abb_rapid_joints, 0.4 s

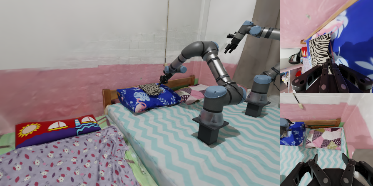R joints -72 -54 -112 -78 81 16, 375 -416 546, 46 -2 -89, -1 -100 1, 87. L joints -107 -136 -76 -54 136 -5, 738 187 206, 25 67 -70, -7 -71 -70, 9. Camera -470 1197 612, 81 -50 -31, -53 -85 0
T_ROB_R: MoveAbsJ [-72.0,-53.8,-112.3,-77.7,80.9,15.8], vmax, fine, tool0;
T_ROB_R: g_MoveTo 87.1;
T_ROB_L: MoveAbsJ [-106.7,-136.5,-75.5,-54.1,135.5,-5.3], vmax, fine, tool0;
T_ROB_L: g_MoveTo 9.0;

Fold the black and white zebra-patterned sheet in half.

T_ROB_L: MoveAbsJ [-106.9,-136.9,-75.7,-53.6,135.5,-5.4], vmax, fine, tool0;
T_ROB_L: g_MoveTo 0.3;
